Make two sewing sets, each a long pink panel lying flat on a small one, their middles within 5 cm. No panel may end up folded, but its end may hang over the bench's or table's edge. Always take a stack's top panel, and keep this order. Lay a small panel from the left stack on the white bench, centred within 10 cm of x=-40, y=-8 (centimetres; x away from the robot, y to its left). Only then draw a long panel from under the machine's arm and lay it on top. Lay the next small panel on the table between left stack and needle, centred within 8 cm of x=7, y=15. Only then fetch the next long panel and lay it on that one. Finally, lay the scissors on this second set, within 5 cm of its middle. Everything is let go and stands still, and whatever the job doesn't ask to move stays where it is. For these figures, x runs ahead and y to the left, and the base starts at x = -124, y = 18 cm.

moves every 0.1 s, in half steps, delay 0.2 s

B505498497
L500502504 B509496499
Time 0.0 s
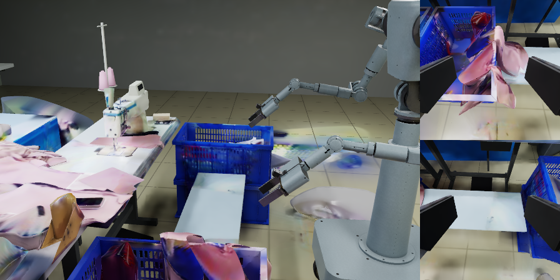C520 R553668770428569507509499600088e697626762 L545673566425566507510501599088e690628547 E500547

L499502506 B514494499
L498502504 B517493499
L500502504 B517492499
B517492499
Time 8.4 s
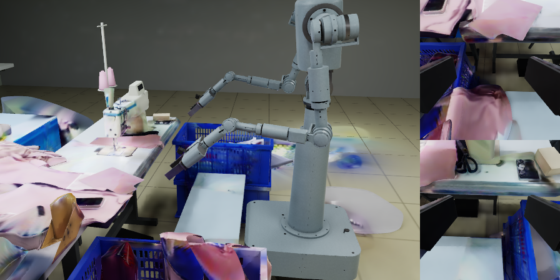C520 R468668824428569508510499599088e611626813 L456673620425566508512501599088e601628598 E500547

B517492500
B517491499
B517491499
B517491500
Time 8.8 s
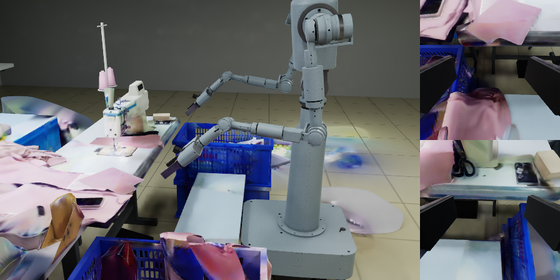C520 R464668826428569508510499599088e607626815 L452673622425566508512501599088e597628600 E500547

B518491500
B518492499
B518492499
B518492500
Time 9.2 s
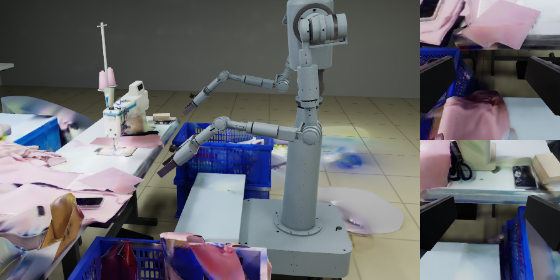C520 R460668829428569508510499599088e603626818 L448673625425566508512501599088e593628603 E500547

B517492500
B517491500
B517491500
B517491499
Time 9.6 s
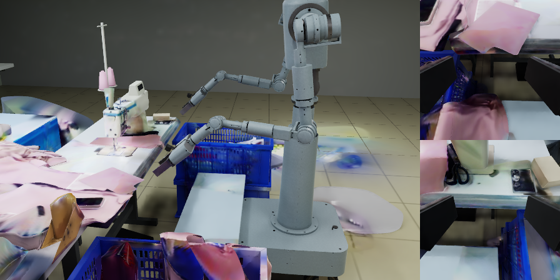C520 R456668831428569508510499599088e599626821 L443673627425566508512501599088e588628605 E500547

B518492499
B518492500
B518492500
B517492500
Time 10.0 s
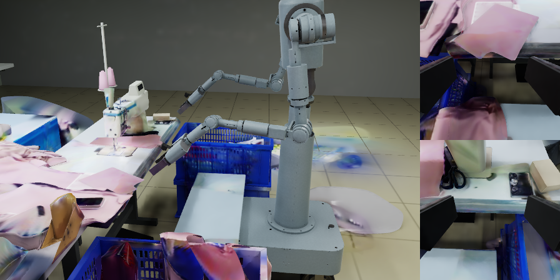C520 R452668834428569508510499599088e595626823 L440673630425566508512501599088e585628608 E500547

B517491499
B517491499
B517491499
B518492500
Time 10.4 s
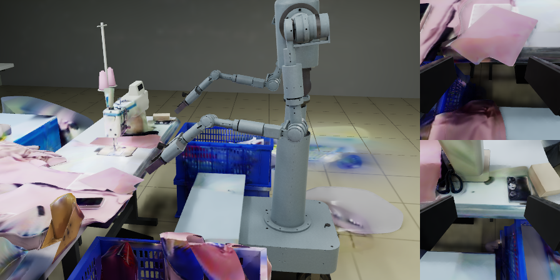C520 R448668836428569508510499599088e591626825 L435673632425566508512501599088e580628610 E500547

B518492500
B518492499
B513494499
B508495500
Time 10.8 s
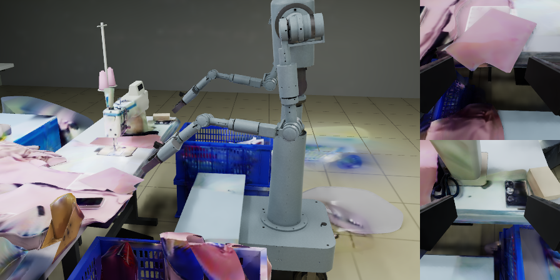C520 R444668839428569508510499599088e587626828 L431673635425566508512501599088e576628613 E500547

hold
hold
hold
hold
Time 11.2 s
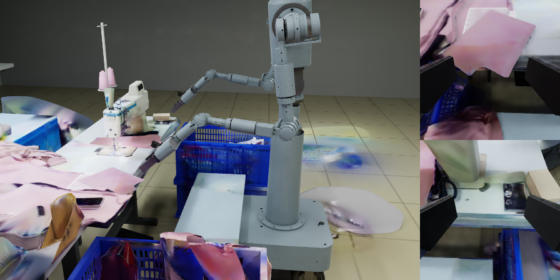C520 R442668840428569508511499599088e585626829 L429673637425566508512501599088e574628614 E500547

L484490502511490495460
L468482506523480491460
L457472509525478491469
L459474509525478489487
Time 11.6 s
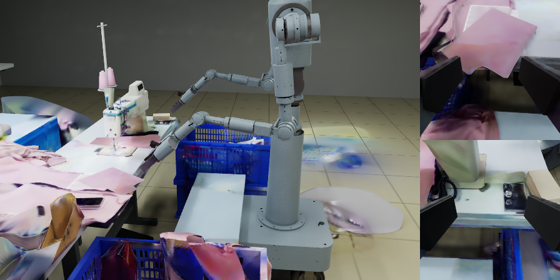C520 R441668840428569508510499599088e585626829 L427672637427568508507496600062e571627616 E500547

L459472509527476491494
L461474509527476491500
L459474509525478491500
L459472509525478491500
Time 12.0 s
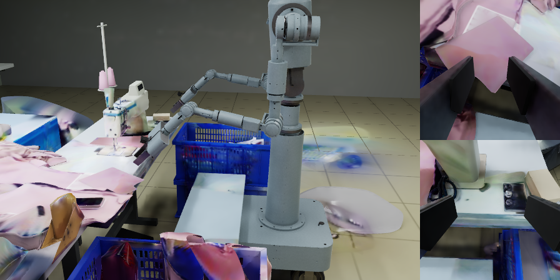C520 R441668840428569508510499599088e585626829 L418667638431572510486474595040e558626625 E500547

L461474509525478491500e443484511
L461474509525478491500e444482505
L475484507515488494500
L490492499
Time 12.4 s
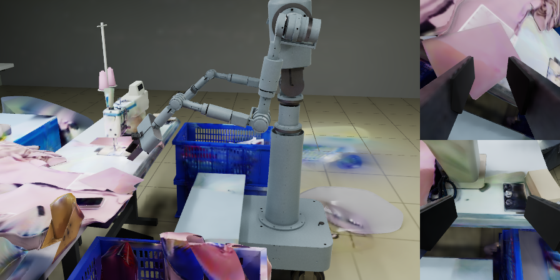C520 R441668840428569508510499599088e585626829 L411663641435575513470459586040e549624630 E500547

hold
hold
hold
L495504505e494498501
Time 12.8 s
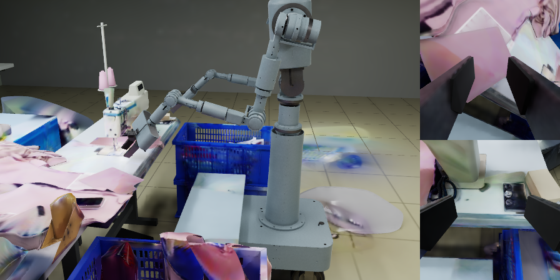C520 R441668841428569508511499599088e585626829 L408660641435575513466456583040e544622631 E500547

L480514517508496497500e481494496
L463530531515494494500e463486492
L446538535519492494500e446478488
L442548533525486489500e436472484
L439550527527480487500e429464482
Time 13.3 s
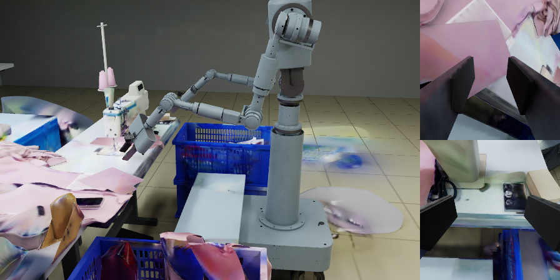C520 R441668840428569508510499599088e585626829 L402668647438576518461449577040e537619629 E500547

L441556515527478487500e427460483
L446546502527476487500e429456480
L450542488526472485500e429452480
L457536477523470487500e437452481
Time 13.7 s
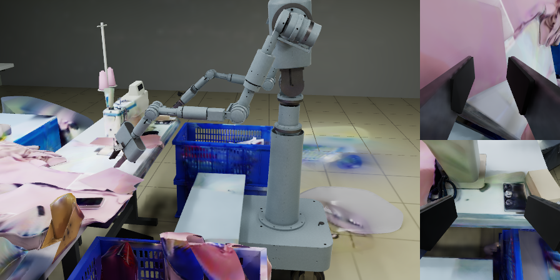C520 R441668840428569508510499599088e585626829 L390679651442577525444439556040e523611626 E500547

L466528472519474488500e450458484
L477518475513480490500e463466490
L484506482507486495500e477480495
L495504495e494494497
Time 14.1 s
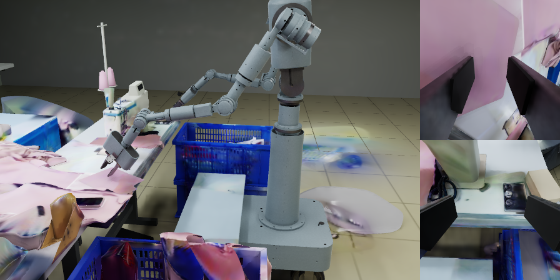C520 R441668841428569508510499599088e585626829 L383686647444579526429438535040e513604623 E500547

hold
hold
hold
hold
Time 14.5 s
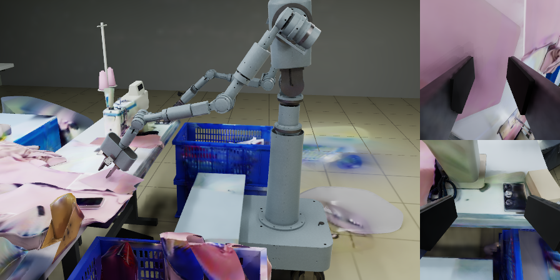C520 R441668841428569508510499599088e585626829 L382686646444579525428439532040e511602622 E500547

L500502500
L500506500
L500508500
L498506500
L500508500
L500508500
L500508500
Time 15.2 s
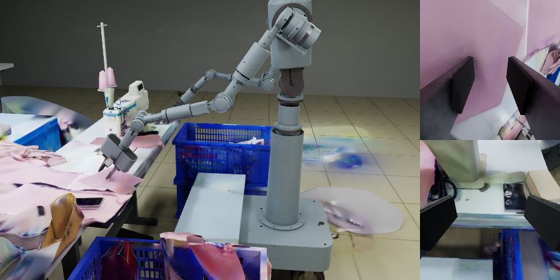C520 R441668841428569508510499599088e585626829 L382688646444579525428439532040e510601622 E500547

L500508500
L500508502
L500506500
L500508500
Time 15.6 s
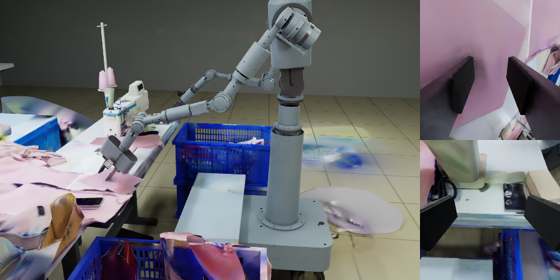C520 R441668841428569508510499599088e585626829 L382689645444579525428439532040e510600622 E500547

L500508500500502502500
L500508502
L500508500
L500500500
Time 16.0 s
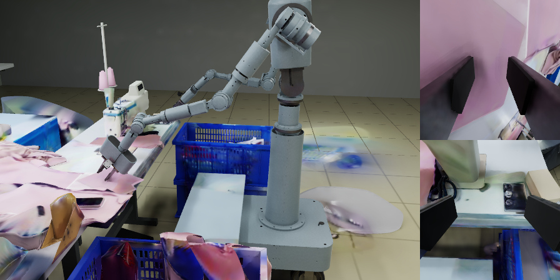C520 R441668841428569508510499599088e585626829 L380689646443578526429437532040e509600622 E500547

L500500500
hold
hold
hold
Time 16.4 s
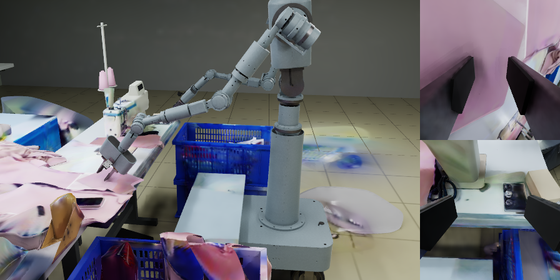C520 R441668841428569508510499599088e585626829 L380689646442578526429437532040e508599622 E500547

hold
L504502498
L505502495
L513502490
L520502483
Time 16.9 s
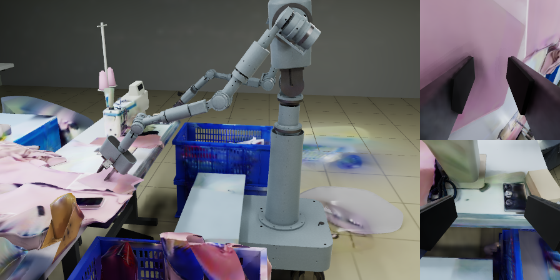C520 R441668841428569508510499599088e585626829 L380689646442578526429437532040e509600622 E500547

L524504481
L524502481
L524502481
L524504481
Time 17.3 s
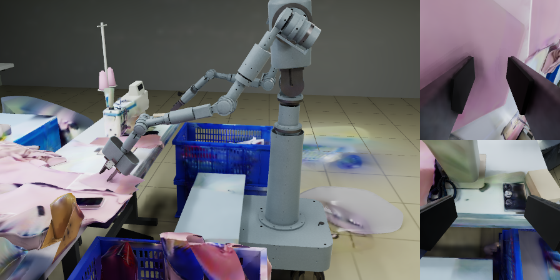C520 R441668841428569508511499599088e585626829 L384689643443577526430437533039e514604620 E500547

L524502481
L517502488
L505488495
L502474498
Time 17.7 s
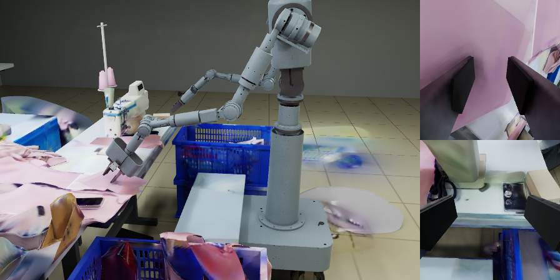C520 R441668841428569508511499599088e585626829 L389689640443577526430437532039e519609617 E500547

L533460476498508496500
L561448452495516495500
L571450439495518493500
L569452441495518493500
